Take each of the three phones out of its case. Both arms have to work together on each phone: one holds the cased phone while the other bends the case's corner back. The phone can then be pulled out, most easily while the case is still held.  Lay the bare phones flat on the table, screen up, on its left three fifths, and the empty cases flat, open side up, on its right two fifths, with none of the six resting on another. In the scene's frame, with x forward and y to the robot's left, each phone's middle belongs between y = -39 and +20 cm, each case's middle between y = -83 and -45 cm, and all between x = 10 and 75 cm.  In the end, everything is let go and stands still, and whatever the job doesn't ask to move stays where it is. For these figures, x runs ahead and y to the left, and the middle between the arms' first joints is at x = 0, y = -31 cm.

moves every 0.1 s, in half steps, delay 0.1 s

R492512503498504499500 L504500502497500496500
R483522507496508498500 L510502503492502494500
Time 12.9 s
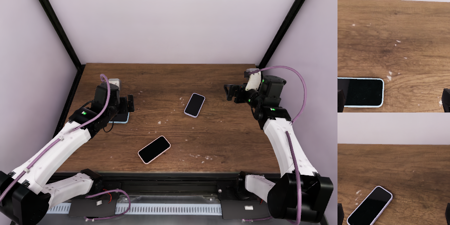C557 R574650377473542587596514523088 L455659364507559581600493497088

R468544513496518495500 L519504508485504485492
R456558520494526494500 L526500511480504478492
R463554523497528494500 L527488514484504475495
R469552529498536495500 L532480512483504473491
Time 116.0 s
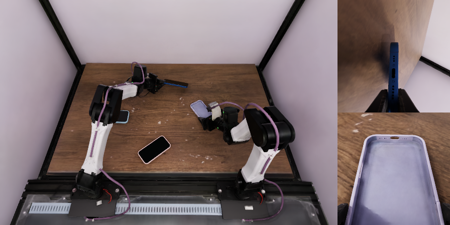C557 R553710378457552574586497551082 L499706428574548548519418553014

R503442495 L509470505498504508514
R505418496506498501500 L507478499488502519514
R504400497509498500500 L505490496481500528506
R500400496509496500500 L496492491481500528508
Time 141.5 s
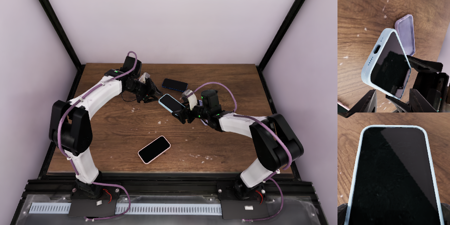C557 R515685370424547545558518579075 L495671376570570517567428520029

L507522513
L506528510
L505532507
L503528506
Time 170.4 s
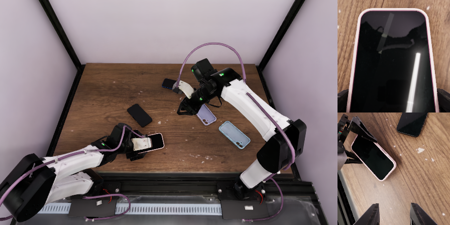C557 R515658350443582504543525587025 L475707335555573540520535408075

L555384567551524472490
R500502500 L554378574557528474490
L553380571551524472490
L549382569548520473490
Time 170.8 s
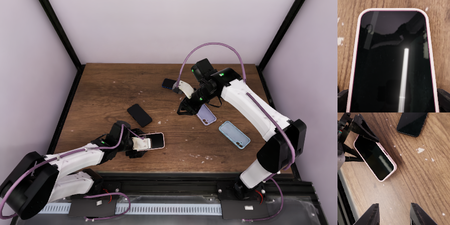C557 R515658350443582504543525587025 L475706337558571539510541410075

R498504499 L552374577554526474490
R498504499 L550376572552524473490
R498504499 L549380569549520472490
R491514500 L548376573556526475490
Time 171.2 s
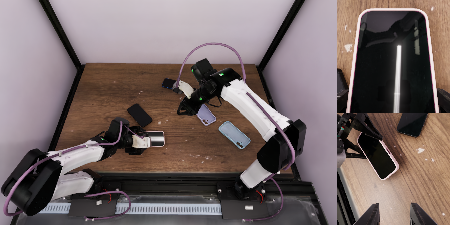C557 R515658350443582504542525587025 L475704340561569539504547412075

R491512500 L548380568552524475490
R486522497 L545374582560530477490
R490522497 L545378573556526475490
R494524499 L543380568552522475490
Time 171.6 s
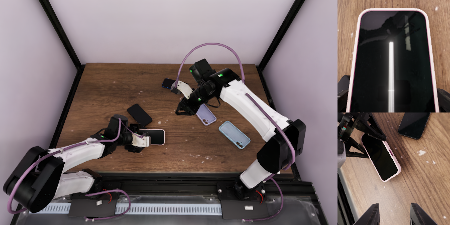C557 R513659350443582505542524588025 L476703343563567538496552415075

R490528497 L542380565552524475490
R486534497 L543378568553526476490
R483538493 L541378572555526477490
R484534496 L541382569554524479490
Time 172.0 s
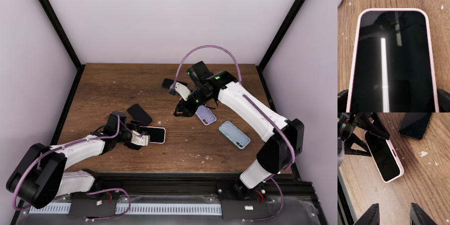C557 R512660349443582505542524588025 L476701345566565538491557418075

R488530501 L539384563552522478490
R490530502 L537384563551522477490
R491532500 L537384563551520477490
R489534499 L536384564551520477490
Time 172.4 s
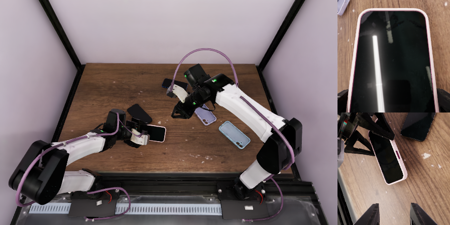C557 R509662349443582505542524588025 L476700348568563537484562423075

R492532498 L535386562548518478490
R494528499 L534388559544516476490
R497524501 L535390554542514477490
R500522500 L534394552540512476490
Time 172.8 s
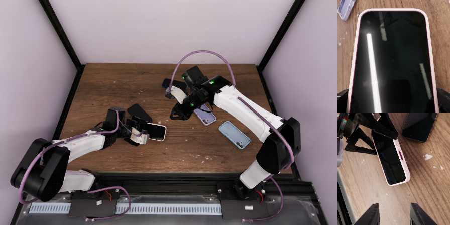C557 R508664349443582505542524588025 L477698349570562536481565426075

R501522498 L534394552539510478490
R501522498 L532396551537510477490
R501520498 L531402548536508478490
R500512500 L523422537532506483490
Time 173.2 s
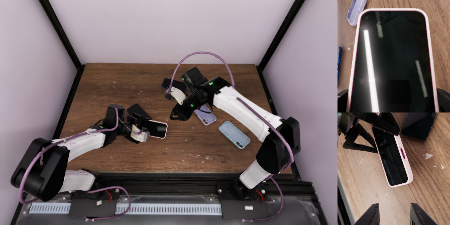C557 R508666348443582505542524587025 L479694352573557537482569430075

R500504500 L516448522523504487490
L509466514515502492490
L503476511512500495490
L501486507508498497490
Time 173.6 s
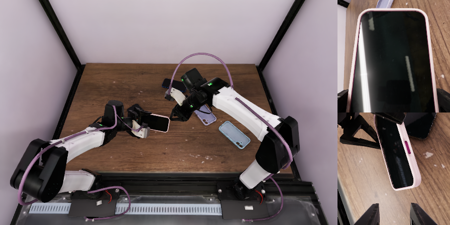C557 R508667349444582505543524587025 L481686355578549540485577438075

L499494506
hold
L497506501
L496508498
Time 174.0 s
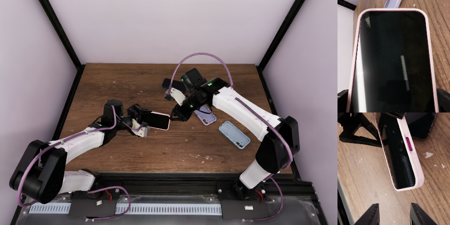C557 R508667349444582505543524587025 L482684356578546542486579440075

L496510498
L496510498
L496510498
L496508498
L496508498
L496508498
L496508498
L497508496
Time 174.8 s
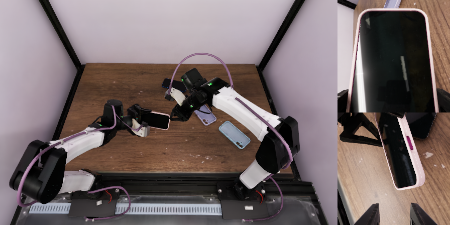C557 R508667349444582505543524587025 L481685356578546543486579440075

L499508497
L499508497
R490510506 L500506496
R481516510 L500506496
R475522514502502501500 L500506496
R475522516 L499506497
R483522520 L499506497
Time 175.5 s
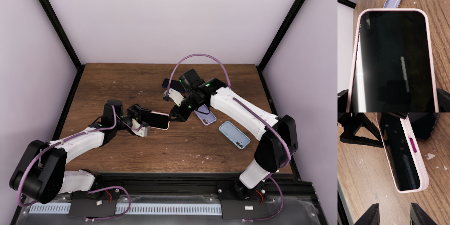C557 R506669349444583504542525587025 L481685356577547543486579440075

R487520520 L499504497
R491522520 L499504497
R492524519
R492524519
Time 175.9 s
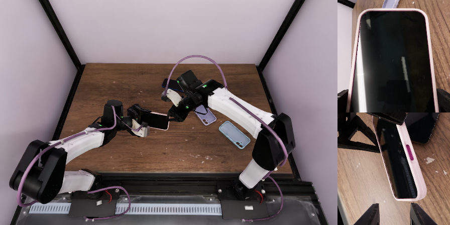C557 R504670350443582505543524587025 L481685356577547543486578440075

R494524520
R495520518
R496514516
R497510514
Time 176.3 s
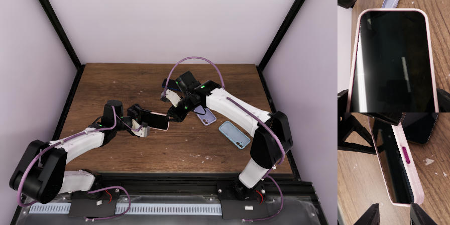C557 R504673351443582505543524587025 L481685356577547543486578439075

R498508512
R499508511
R501508512
R502506510
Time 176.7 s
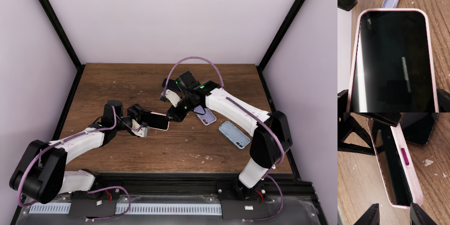C557 R503673352443582505542524587025 L481685356577547543486578439075

R501506507
R500502504
hold
hold
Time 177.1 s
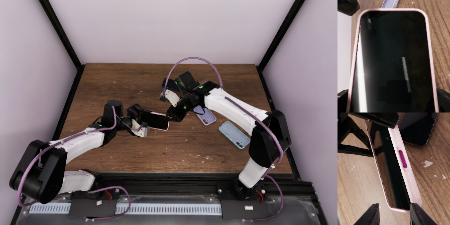C557 R503674352443582505542524587025 L481685356577547543486578439075

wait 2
R501504503
R499510506
R498512508
R500516509
R499516511
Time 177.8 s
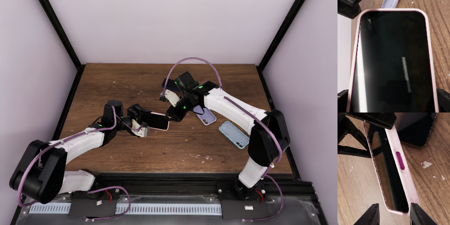C557 R503675353443582505543524587025 L481686356577548542485578439075

R501514512
R501512507 L502496501
R499506502 L502496501
L502496501
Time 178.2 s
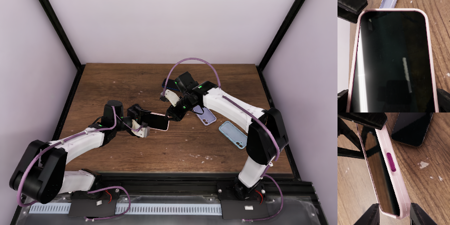C557 R503676355444582506544524587025 L481686356577548542485578439075

L502496501
L504496502
L502496501
L502496501
L502496501
L504496502
L504494502
L501494503
L501494503
L502496501
R501504503 L504494502
R501508507 L502496501
R500510509 L502496501
R499514511 L502496501
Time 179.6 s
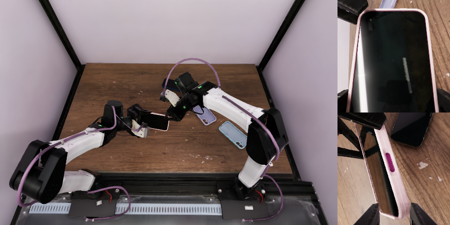C557 R503677355443582506543523587025 L481686356577548542485578439075

R496512507 L502496501
R495510504
R494500499
R490496497 L497504501
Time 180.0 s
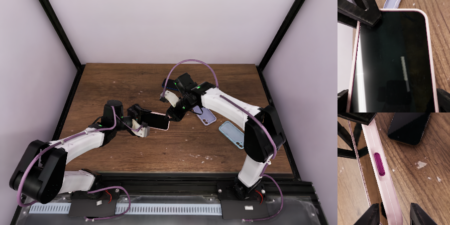C557 R503680356444583505543524587025 L482685356578546542486579440075

R488496493490494511500 L497504501
R489496492480488517500 L497504501
R487496491469480524495 L498504499
R488488489464474529495 L497504501
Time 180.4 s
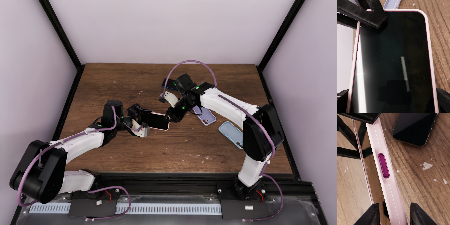C557 R502681355441581499539530587025 L481685356578547542486579440075

R492476494466472530493
R497472496467472528495
R502470496474476524495
R504468500477480522500
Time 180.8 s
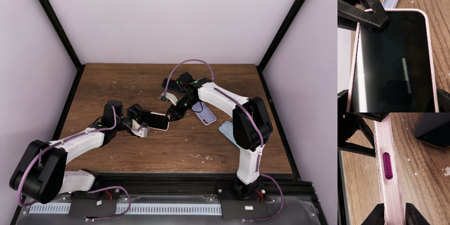C557 R500683355433570477524550583017 L481686356577547543486578439075

R507468499487488516483
R506468501493494510484
R507472504498498504489
R505474507499500502490
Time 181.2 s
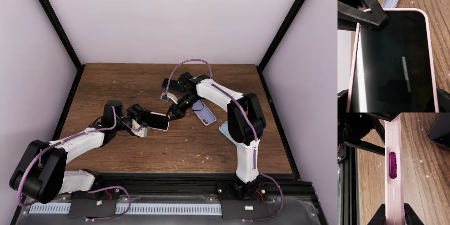C557 R500682354430563467514557581011 L481686356577547543486578439075

R505474507499500502490
R505476507
R503478506
R503482504 L500506496
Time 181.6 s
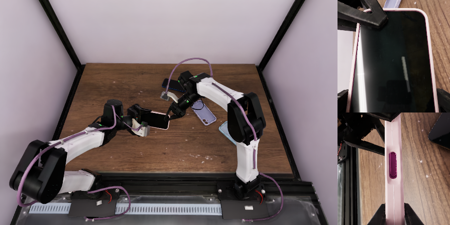C557 R501681355430563467514557581010 L481684357578546543486579440075

R501488503 L498512495
R499492502 L497514494
R499494502 L494516494495498504490
R499494502 L494516494495498504490
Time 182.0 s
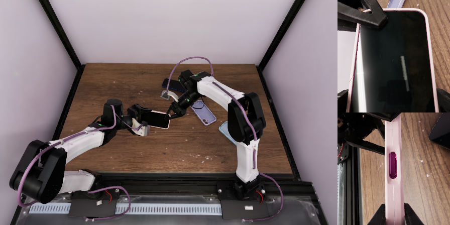C557 R501680355430563466514558581010 L482683357578545543487580441075

R498494504 L494516494495498504490
R499494502 L494514494494498503490
R499494502 L494514494494498503490
R499494502 L494514494494498503490
R499494502 L497514494495500504490
R499494502 L497514494495500504490
R499494502 L496514495495498504490
R499494502 L494514494495498504490
R499496502501502503506 L494514494495498504490
R499496502 L494514494495498504490
R499496502501502503514 L496512495
R499498502499502502509 L495512497
R504496505501500503512 L496510498
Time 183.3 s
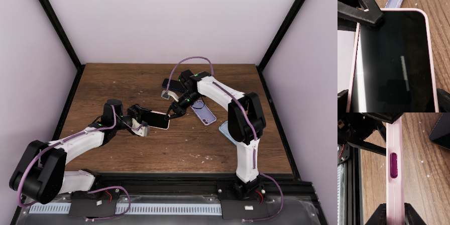C557 R501679355429562467514559580017 L481686355577549542485577438075

R505496498 L508474515511502492490
R510490498502494496500 L516454526520502488490
R517486498503494495500 L517452527521502486490
R524486497501494494500 L518452525520504488490
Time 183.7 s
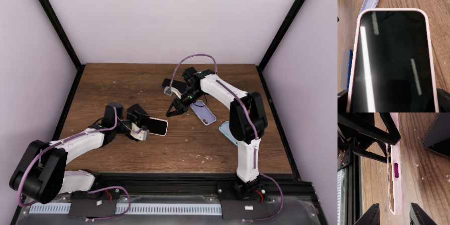C557 R503675359426560470514558581025 L479691353574555539482572433075

R531494494497492492500 L516454525520504488490
R526498489497492492500 L514460521515502490490
R521502486497490492500 L513464518514502491490
R515514481494490490500 L511470513511502492490
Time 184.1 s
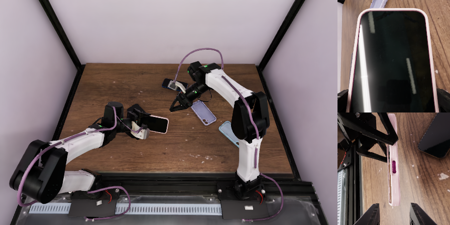C557 R508671362425560472514556581025 L480688355576550541484576437075

R510516481494492490500 L507482508506502494490
R504516475502498483500 L504492502
R499518468509504478500
R496514460520512470500
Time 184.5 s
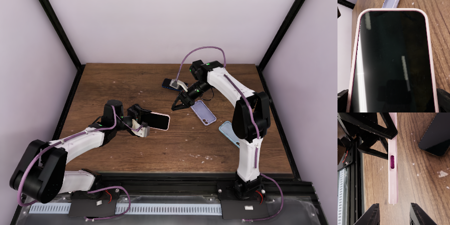C557 R509670362426561472515556581025 L481685356578547542485578440075

R492510455530520464500 L498504499
R487510457537524461500 L498504499
R485518469538526459500 L498504499
R492534489528524465500 L498504499
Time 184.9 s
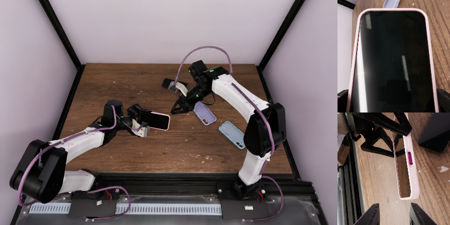C557 R507663352431571489527541587025 L481685356578547542486578439075

R496544500520522467500 L498504499
R500550500513518471500 L498504499
R499548493510514473500
R497540485510512476500
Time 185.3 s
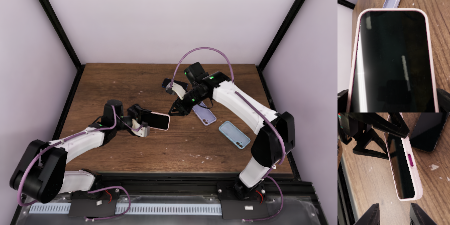C557 R506663352435576498537533587025 L481685356578547542486578439075

R498532487511510479500
R498532487509506482500
R496534486507504483500
R498540490506504485500
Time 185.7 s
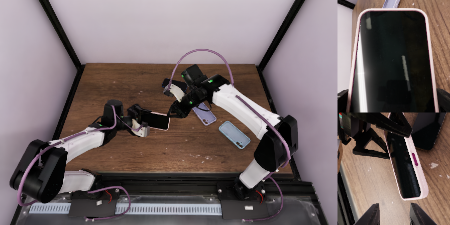C557 R505663350437578503540530587025 L481685356578547542486578439075

R500540491506502485500
R501538494506502485500
R502536496506502485500
R500536496506500485500
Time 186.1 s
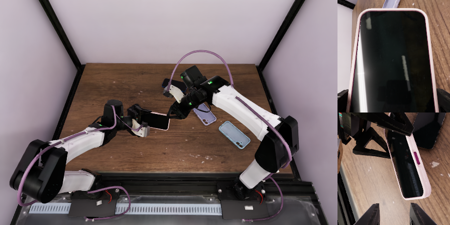C557 R505663349438578503542529586025 L481685356578547542486578439075

R500536496506500485500
R502532496505500487500
R505524503505502491500
R505514507503502495500
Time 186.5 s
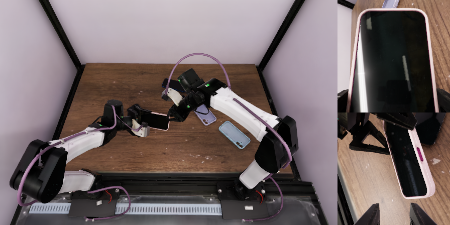C557 R504666347441581504542527587025 L481685356578547542486578439075

R503506506
hold
hold
hold
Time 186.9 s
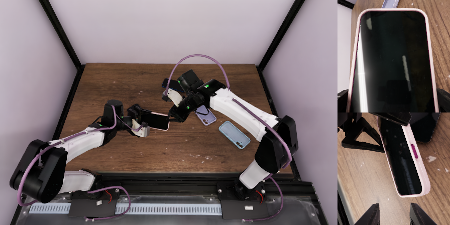C557 R505667348443582505544524587025 L481685356578547542485578439075

hold
R496510507
R493520512498500499500
R493524514
R493530514
R494528515
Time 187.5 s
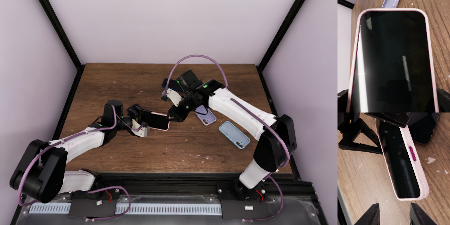C557 R504669349443582505544525587025 L481685356578547542485578439075

R495524513
R496526512
R497528510
R497530510
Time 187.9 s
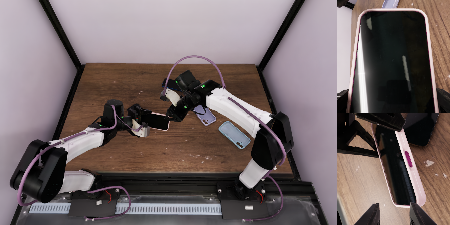C557 R503671351443582506543524587025 L481685356578547542485578439075

R498526508
R500520504
R503516504
R504514502
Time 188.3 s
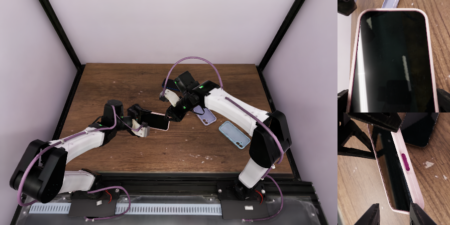C557 R502673352443582506543524587025 L481685356578547542485578439075

R504514500
R504514500
R504514500
R502510501
hold
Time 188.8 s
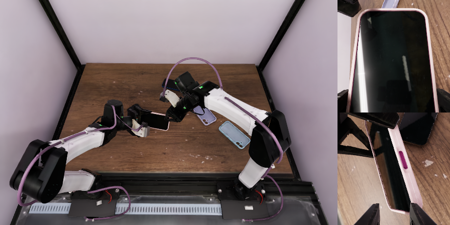C557 R503674352444582505544525587025 L481685356578547542485578439075

hold
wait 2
R500502504
R500506509
R501508512
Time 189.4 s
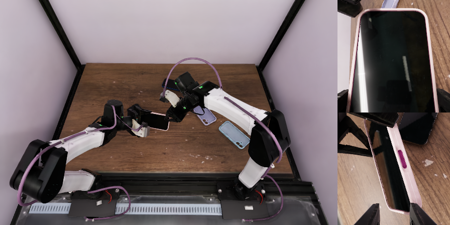C557 R503675352443582504543525587025 L481686356577548542485578439075

R501510514
R502512517 L503496499
R501510514 L503496499
R502506510 L503494499
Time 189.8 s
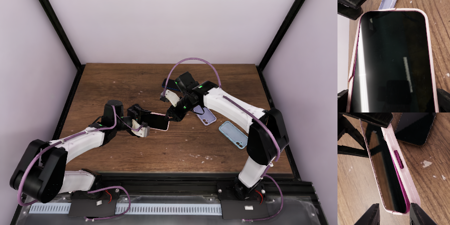C557 R503676354443582504543526587025 L481686356577548542485577438075

R500502504 L502494501
L502494501
L503494499
L503494499
L502494501
L502494501
L503494499
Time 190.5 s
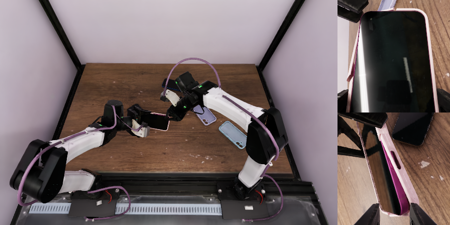C557 R503677355443582504543525587025 L481686356577548542485577438075

L503494499
L503494499
L503494499
L503494499
L503494499
R501502507 L503496499
R502504510 L503496499
R499508511 L502496501
R498510512 L502496501
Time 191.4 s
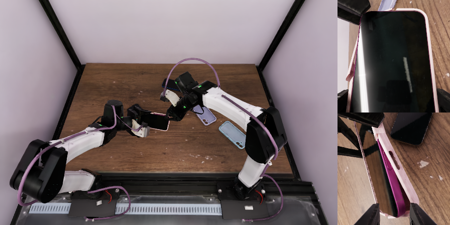C557 R503678355444583504543525586025 L481686356577548542485577439075

R495506509
R494504508
R490500502
R488498496
